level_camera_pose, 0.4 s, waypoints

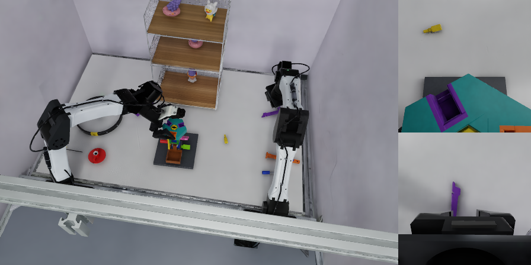R 330 1110 865, -5 97 24, -38 -24 89, 35. L -91 1031 678, 68 72 -10, -14 0 -99, 87. Camera 1202, 1 84 54, 100 -1 0
R583777466495597524462476589035 L477758419568572490486500401087

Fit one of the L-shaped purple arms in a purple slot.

R585784466495598519469480593034 L477758419569572490487499401046
